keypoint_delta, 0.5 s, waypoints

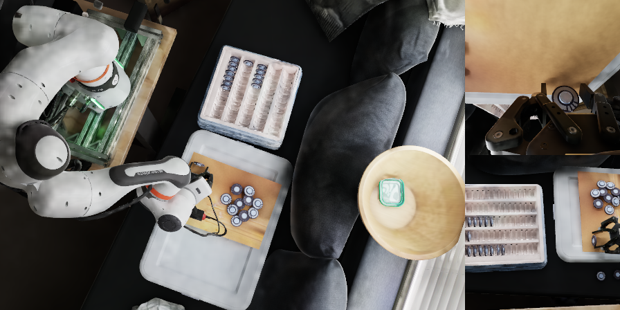R -121 1360 254, 16 77 62, -95 -4 30, 54. Camera 1200, 0 98 22, 100 0 0

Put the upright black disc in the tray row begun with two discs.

R497428500498514482495502498
